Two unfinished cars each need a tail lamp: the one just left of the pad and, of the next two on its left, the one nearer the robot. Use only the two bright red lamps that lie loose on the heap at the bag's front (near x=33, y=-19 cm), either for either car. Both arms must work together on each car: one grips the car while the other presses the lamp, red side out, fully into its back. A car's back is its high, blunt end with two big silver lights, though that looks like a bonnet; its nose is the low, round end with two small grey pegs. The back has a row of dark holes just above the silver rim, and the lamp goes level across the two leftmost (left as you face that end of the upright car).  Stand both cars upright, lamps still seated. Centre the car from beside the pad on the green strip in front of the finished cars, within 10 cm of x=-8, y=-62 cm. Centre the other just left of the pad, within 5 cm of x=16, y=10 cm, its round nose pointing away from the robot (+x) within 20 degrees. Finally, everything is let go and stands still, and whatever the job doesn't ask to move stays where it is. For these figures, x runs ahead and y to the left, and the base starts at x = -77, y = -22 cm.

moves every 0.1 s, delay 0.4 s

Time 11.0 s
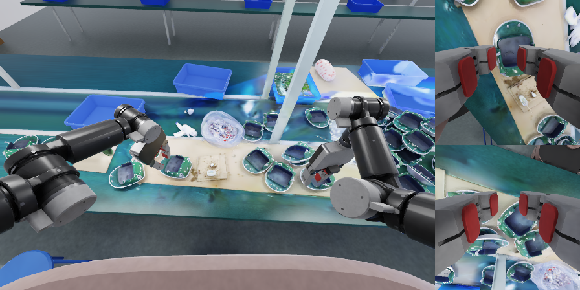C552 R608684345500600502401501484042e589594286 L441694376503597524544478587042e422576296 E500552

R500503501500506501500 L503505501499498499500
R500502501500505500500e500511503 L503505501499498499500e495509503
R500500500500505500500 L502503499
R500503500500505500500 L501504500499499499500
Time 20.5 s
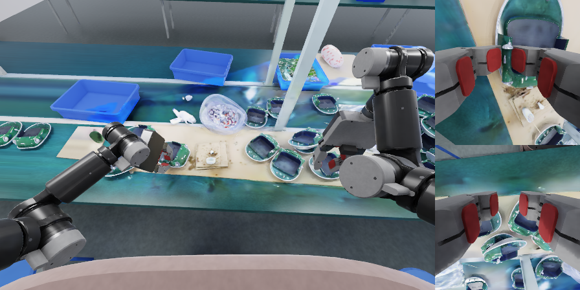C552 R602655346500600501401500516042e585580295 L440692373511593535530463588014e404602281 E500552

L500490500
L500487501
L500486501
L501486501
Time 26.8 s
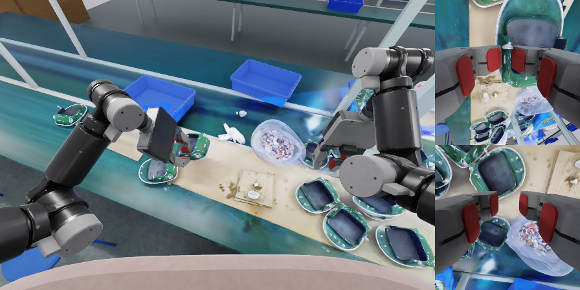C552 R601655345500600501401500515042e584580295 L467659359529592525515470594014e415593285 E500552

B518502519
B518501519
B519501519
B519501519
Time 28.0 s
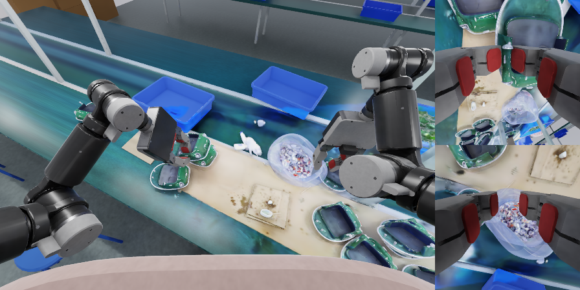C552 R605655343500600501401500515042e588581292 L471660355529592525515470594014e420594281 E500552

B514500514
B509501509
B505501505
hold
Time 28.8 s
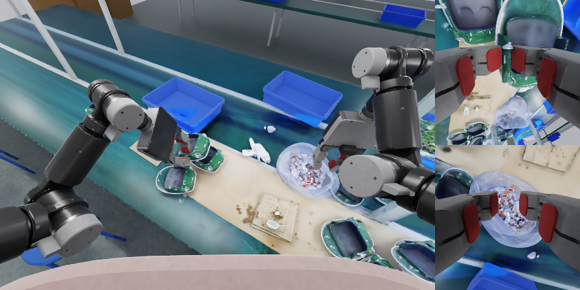C551 R608649347500600501401500516042e592575296 L475654361530592525516470594014e423588287 E500552

R509528513502497499500e514518495
R513551516503495498500e525531489
R511563509503494499500e529538482
R506561498501494500500e526533481
R503542494500496500500e518521486
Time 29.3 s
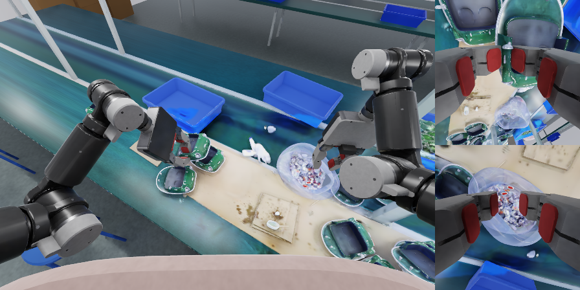C551 R609654351500600503401500514042e595579295 L475654361530592525516470594014e423588287 E500552

R502518495e508508494
R501503498
R500500500
hold
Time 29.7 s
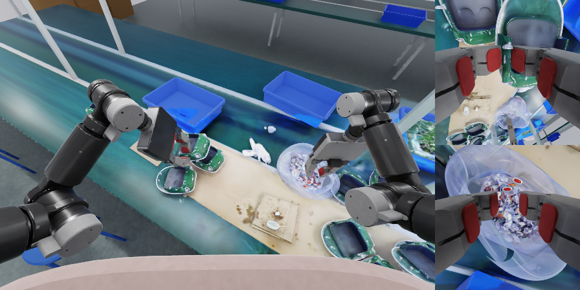C551 R612679351500600505400500506042e604590289 L475654361530592525516470594014e423588287 E500552

hold
hold
R500503502
R500507503
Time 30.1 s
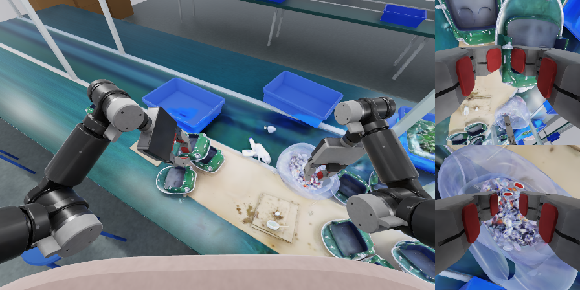C551 R612679351500600505400500505042e605592288 L475654361530592525516470594014e423588287 E500552

R501506502
R501505502
R501506503
R501505502
R501505500
R500505499
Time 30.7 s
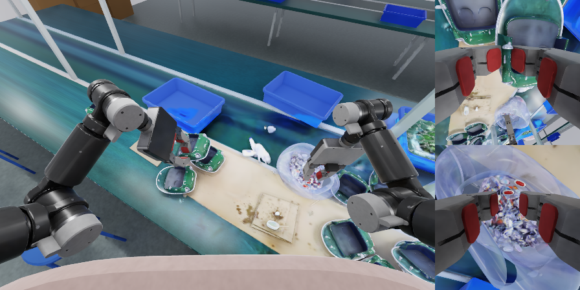C551 R612682353500600506400500505042e605592288 L475654361530592525516470594014e423588287 E500552

R500505499
R500505499
R500503499
R500503499
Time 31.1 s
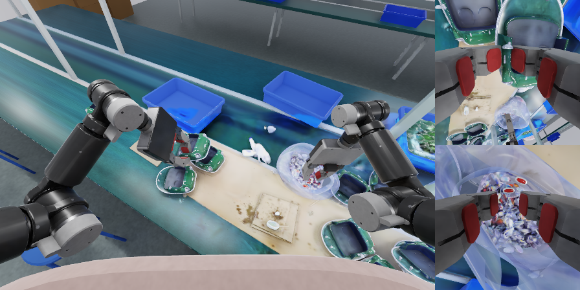C551 R612683354500600506400500505042e606591288 L475654361530592525516470594014e423588287 E500552

R500503500
R500503500
R500503500
R500503500
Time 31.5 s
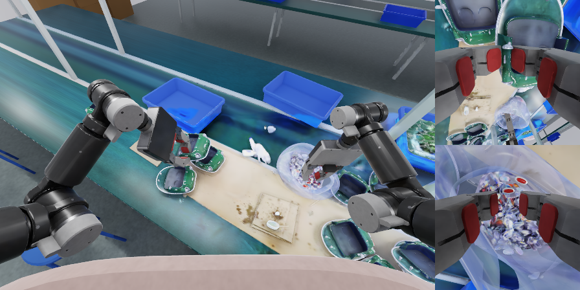C551 R612685354500600506400500505042e606592288 L475654361530592525516470594014e423588287 E500552

R500502500
R500502499
R500502499
R501502500
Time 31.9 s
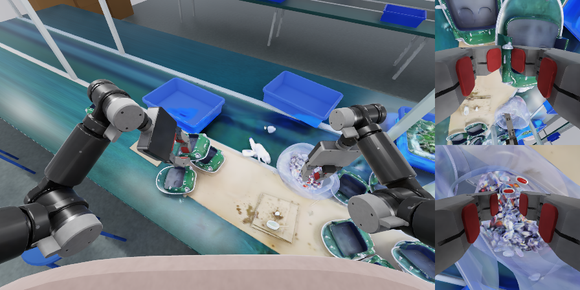C551 R612686354500600506400500505042e606592288 L475654361530592525516470594014e423588287 E500552

R501502500
R500502500
R500502500
R500502500
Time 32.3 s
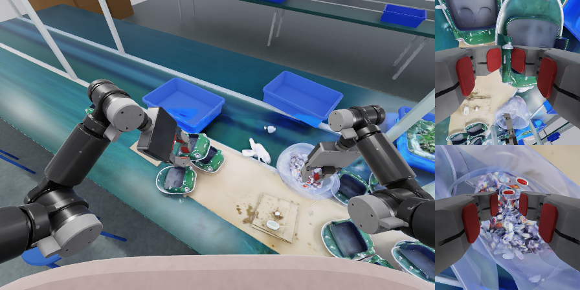C551 R612687354500600506400500505042e606592288 L475654361530592525516470594014e423588287 E500552

R500502500
R500502500
hold
hold
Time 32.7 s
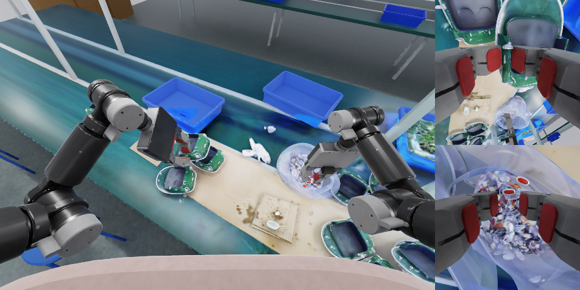C551 R612688354500600506400500505042e606592288 L475654361530592525516470594014e423588287 E500552

hold
hold
hold
R500504498499499500495
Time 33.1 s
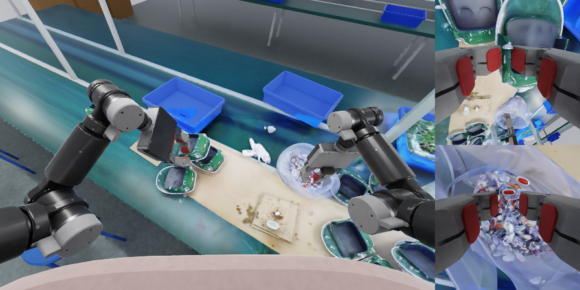C551 R612689354500600506400500505042e606592288 L475654361530592525516470594014e423588287 E500552

R500508497499499500495
R500506499
R500504500
R500503499500500500492
R500502500500500500493
hold
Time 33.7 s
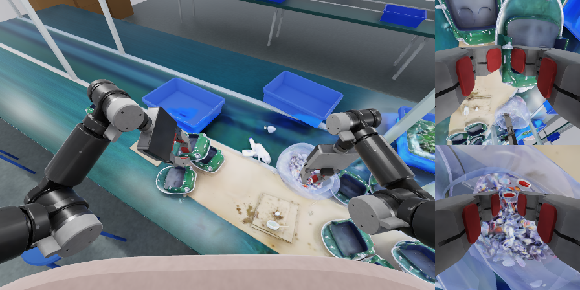C551 R612691353500600505400500505038e606592288 L475654361530592525516470594014e423588287 E500552

R500501500
hold
hold
R500500500500500500490
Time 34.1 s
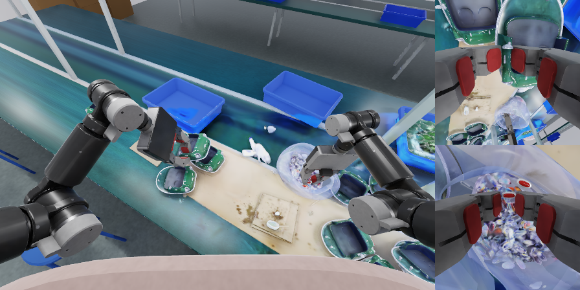C551 R612692353500600505400500505030e606593288 L475654361530592525516470594014e423588287 E500552

R500500500500500500490
hold
hold
hold
hold
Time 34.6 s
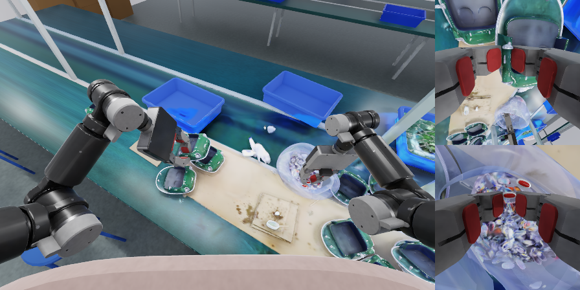C551 R612692353500600505400500505020e606593288 L475654361530592525516470594014e423588287 E500552

hold
hold
hold
R500501500
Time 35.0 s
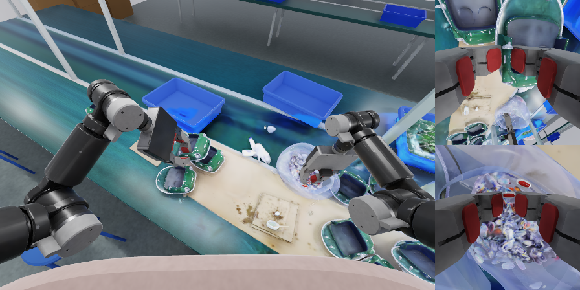C551 R612692353500600505400500505021e606593288 L475654361530592525516470594014e423588287 E500552

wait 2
R499501500
R499498500
R500495500
R500492500
R500490500
R500488501
R500487501
R499487501
R499487501
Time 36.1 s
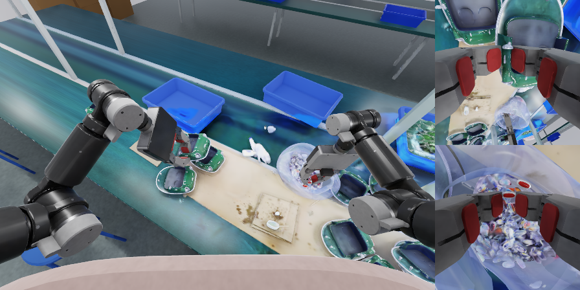C551 R613690352500600505400500505020e606592288 L475654361530592525516470594014e423588287 E500552

R500488501
R499488500
R499487499
R499486499
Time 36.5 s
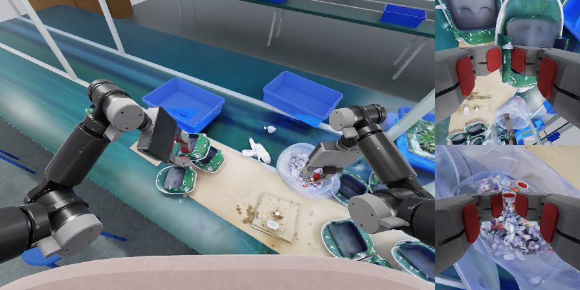C551 R613685352500600505400500505020e606592288 L475654361530592525516470594014e423588287 E500552

R498488500
R497489498
R496489496
R496488495
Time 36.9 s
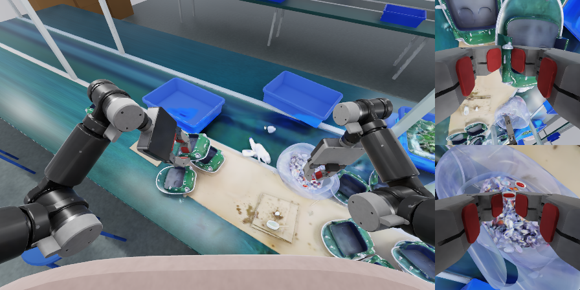C551 R612680352500600505400500505020e605591289 L475654361530592525516470594014e423588287 E500552

R496488495
R497492497
R497493497
R496490494
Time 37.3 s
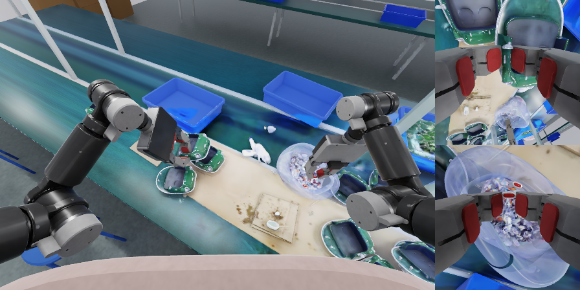C551 R611674351500600506400500505020e604591289 L475654361530592525516470594014e423588287 E500552

R495489493
R495489493
R496493496
R496493496
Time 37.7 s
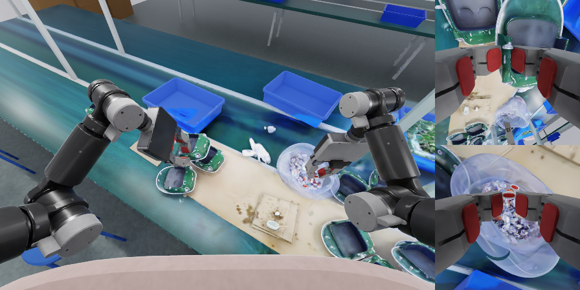C551 R610670349500600506400500505020e603591289 L475654361530592525516470594014e423588287 E500552

R495491493
R494490492
R495493494
R496493494
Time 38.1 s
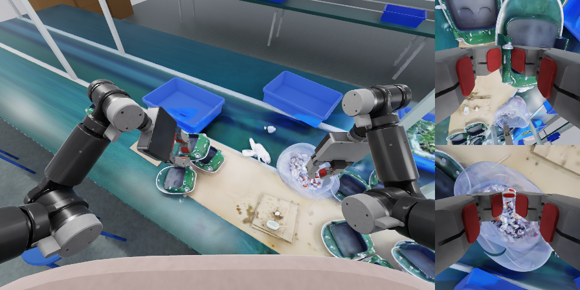C551 R608666346500600505400500505020e601592288 L475654361530592525516470594014e423588287 E500552

R496492493
R497496497
hold
hold
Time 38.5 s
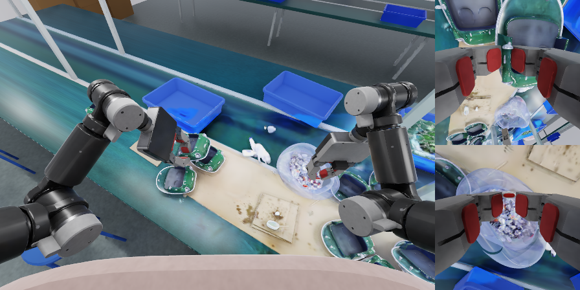C551 R606663343500600505400500505020e599592288 L475654361530592525516470594014e423588287 E500552

hold
R497501502501499501500e500502499
R488506509503494503500e501505496
R475511517506487506500e502508493
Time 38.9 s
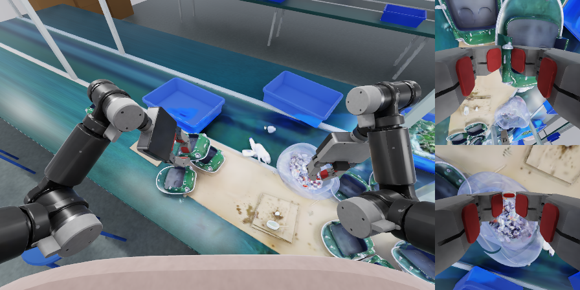C551 R606662342500600506400500505020e598593287 L475654361530592525516470594014e423588287 E500552

R463514522509481508500e503511490
R451515526511477510500e504514487
R438513526513474512500e505515485
R428508523516472514500e506517482
R420501518519472515500e506519479
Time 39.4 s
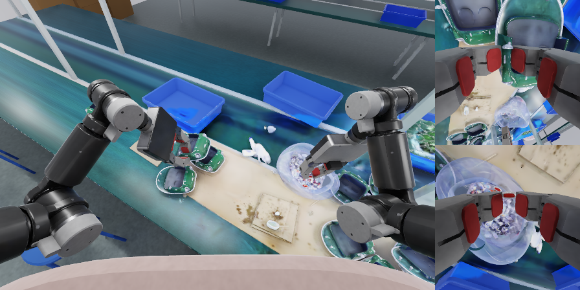C551 R595665348490599513401492486020e599596284 L475654361530592525516470594014e423588287 E500552

R417493511520474516500e506518477
R417484503520476517500e506516478
R420475499521479518500e506515477
R429468495520483517500e506513478
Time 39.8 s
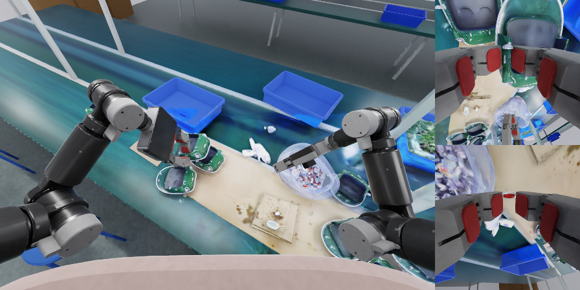C551 R564668359462588527419482444020e601603277 L475654361530592525516470594014e423588287 E500552

R438463492519487516500e505511478
R450461492518490515500e505510480
R461464491515493513500e505508482
R473470493511496510500e503506485
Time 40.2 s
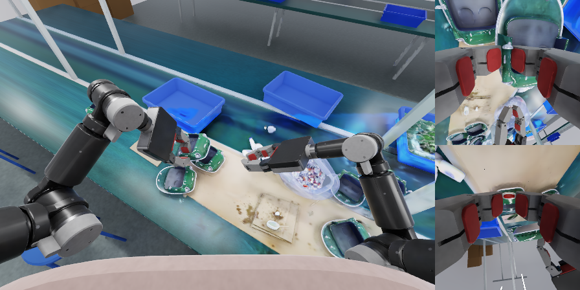C551 R529657360430563534447488416020e604610267 L475654361530592525516470594014e423588287 E500552

R482477494508498508500e502504489
R491487497504499505500e502503493
R497497498e501501498
R500498500
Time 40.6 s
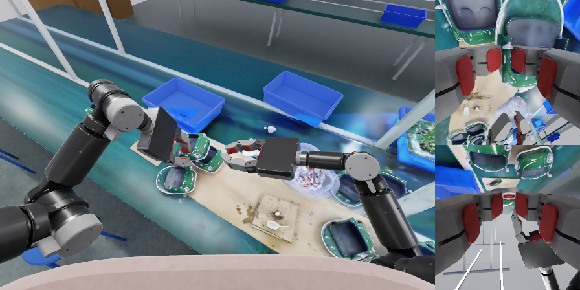C551 R511641356416539538459499409020e606614260 L475654361530592525516470594014e423588287 E500552

hold
hold
hold
R497502503
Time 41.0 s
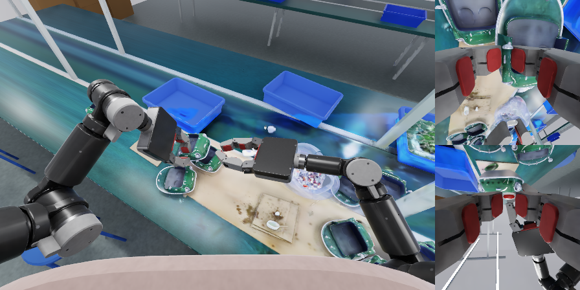C551 R508637355414534538460501408020e606615258 L475654361530592525516470594014e423588287 E500552

R495503506501500501500
R496503504
R497503503501499501500
R496504504
R497504504500500501500
R497503502
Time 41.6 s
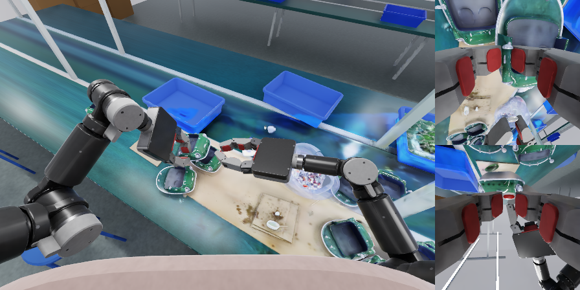C551 R507639357414533538460501408020e606614258 L475654361530592525516470594014e423588287 E500552

R496503501
R496503501
R496502501
R497501501
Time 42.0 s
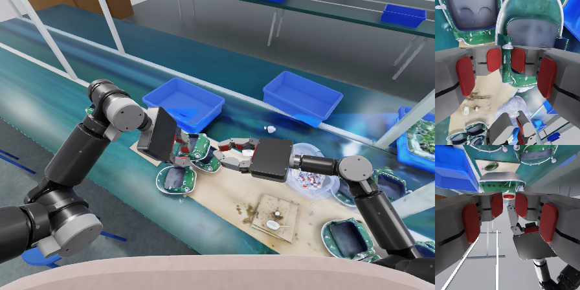C551 R506641358413531538460501408020e606614260 L475654361530592525516470594014e423588287 E500552

R498501501
R498501501
R498501501
R498502501
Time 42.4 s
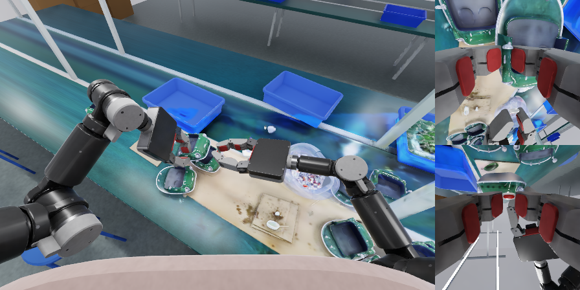C551 R504642358413531538460501408020e605614260 L475654361530592525516470594014e423588287 E500552

R497501501
R498501501
R498501501
hold
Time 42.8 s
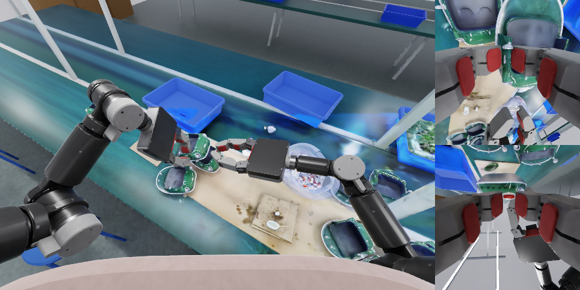C551 R503642359413531538460501408020e604614260 L475654361530592525516470594014e423588287 E500552

R498500501
R498501501
R498501500
R498501500
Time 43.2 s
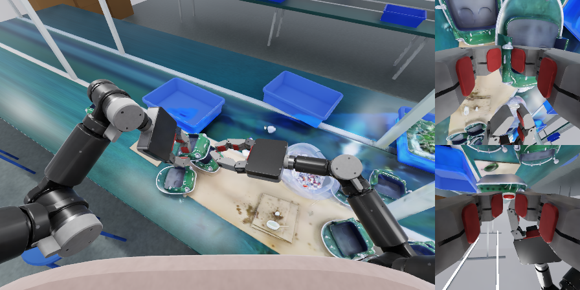C551 R503643359413531538460501408020e604613261 L475654361530592525516470594014e423588287 E500552

R498501501
R498501501
R498501501
hold
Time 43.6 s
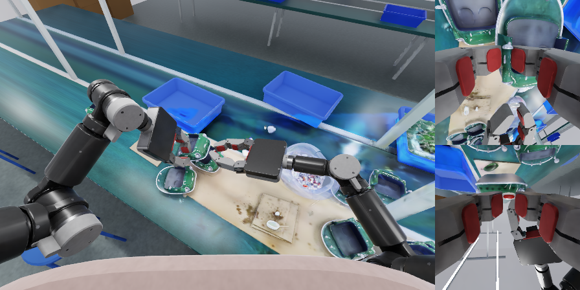C551 R502643359413531538460501408020e603613261 L475654361530592525516470594014e423588287 E500552

hold
hold
hold
hold
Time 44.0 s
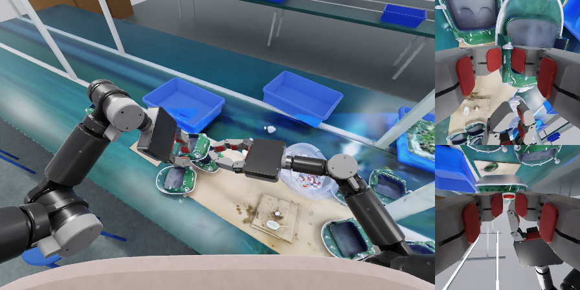C551 R501644360413531538460501408020e603613262 L475654361530592525516470594014e423588287 E500552

R498501500
R497504501
R496505501500500499500
R496504501
R495503502500500499500
R494504502
R493503502
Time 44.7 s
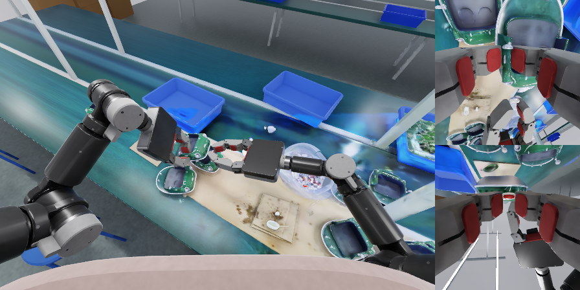C551 R500645360413532538461502408020e602613262 L475654361530592525516470594014e423588287 E500552

R493503503
R493502503
R494502502
R495502502
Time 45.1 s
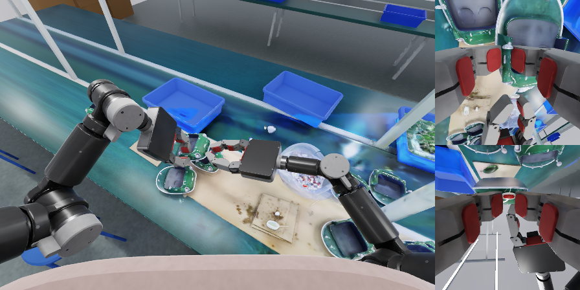C551 R498647361413533538460501408020e600612263 L475654361530592525516470594014e423588287 E500552

R495502502
R495502502
R496501502
R495501502
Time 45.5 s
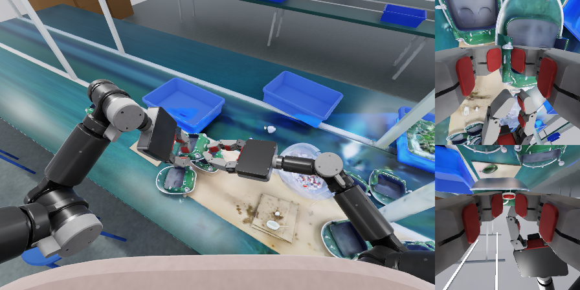C551 R495648362413533538460501408020e599612264 L475654361529592525516470594014e423588287 E500552

R495501502
R497500501
hold
R500500499
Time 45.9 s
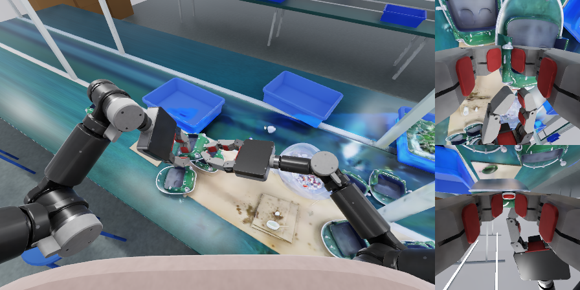C551 R493649363414533538460502408020e598611265 L474654361529592525515470594014e422588287 E500552

R501501499
R503500499
R505499498
R506499498
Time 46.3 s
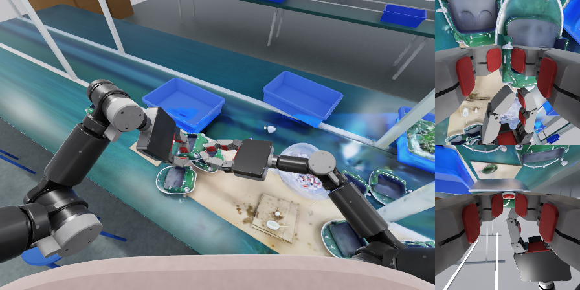C551 R492649363414533538460501408020e597611266 L473654361529593525515470594014e422588287 E500552

R506499498
R506498497
R506498497
R504498498
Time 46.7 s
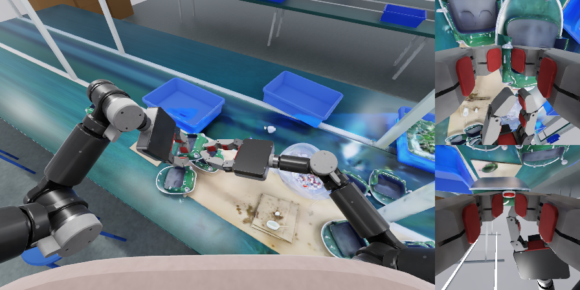C551 R494648363413532538460503408020e598611265 L473654361529593525516470594014e422588287 E500552

R505496498
R506494498
R507493497
R507492496
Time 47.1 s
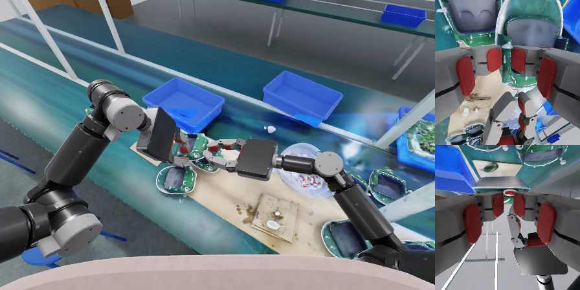C551 R496647362413532538460502408020e599612264 L473654361529593525516470594014e422588287 E500552

R507492497
R507492497
R505495498
hold
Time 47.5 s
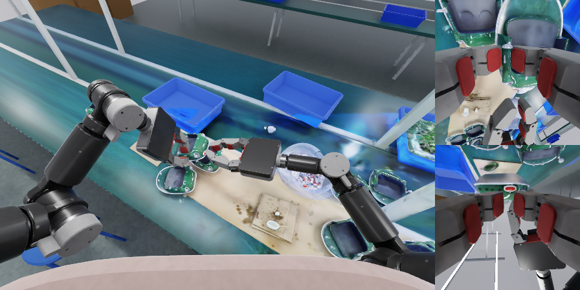C551 R498644361413532538460502408020e601613263 L473654361529593525516470594014e422588287 E500552

hold
hold
R500500499499500500500e500500500
R500500497498500499500e501499502
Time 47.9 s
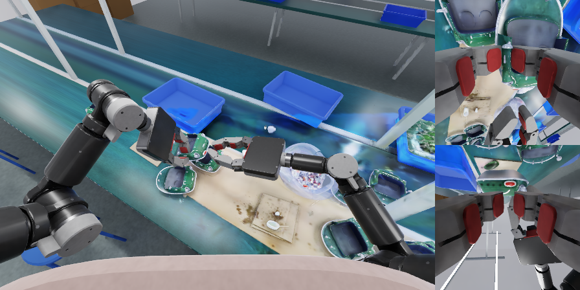C551 R500641360413532538460502408020e602613262 L473654361529593525516470594014e422588287 E500552

R500500495496499499500e503498504
R501500493494499500500e505497506
R503501492493499500500e506497507
R503501490491498499500e507496509
R505502488490498498500e509494511
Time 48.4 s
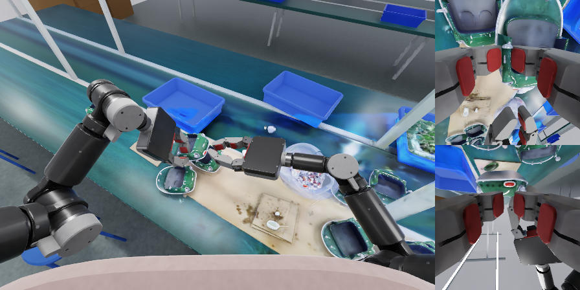C551 R501642359413534537461499408020e603613263 L474654361529593525516470594014e422588287 E500552

R507502487489499497500e511494510
R510504485487500496500e512493511
R514505484486500496500e513492512
R517507484485501495500e513491513
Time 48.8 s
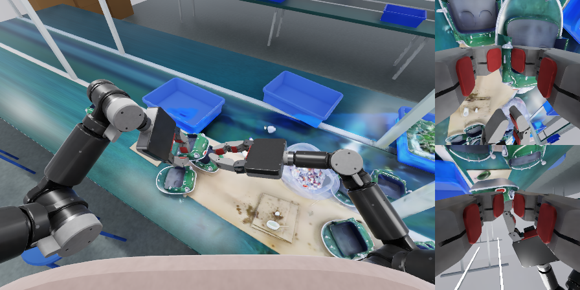C551 R502643354413540529463487408020e606611266 L473654361529593525516470594014e422588287 E500552

R520508484485502493500e514489514
R524509483484503492500e515488514
R528510484484505491500e515487514
R533510485484506489500e515486514
